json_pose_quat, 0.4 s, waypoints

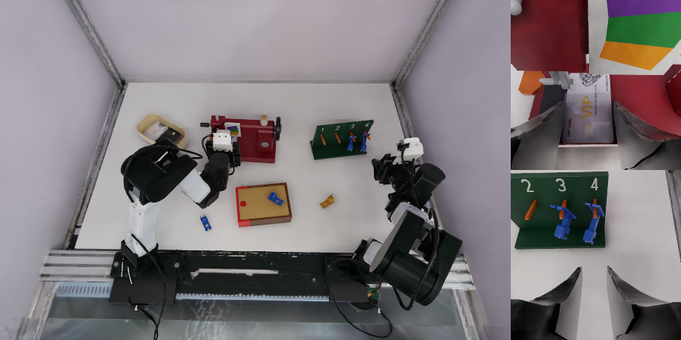R 305 -392 116, 96 13 -25, 14 -99 0, 24. L 396 97 48, 98 -6 -17, -6 -100 2, 53. Camera -147 -22 874, 48 2 -88, 2 -100 -1
{"right": {"position": [0.305, -0.392, 0.116], "rotation": [0.041, -0.790, -0.054, -0.609], "gripper": 0.024}, "left": {"position": [0.396, 0.097, 0.048], "rotation": [0.028, 0.764, -0.017, 0.644], "gripper": 0.053}}

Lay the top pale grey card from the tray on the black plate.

{"right": {"position": [0.305, -0.391, 0.116], "rotation": [0.042, -0.790, -0.054, -0.609], "gripper": 0.023}, "left": {"position": [0.393, 0.119, 0.046], "rotation": [0.018, 0.766, -0.025, 0.642], "gripper": 0.050}}
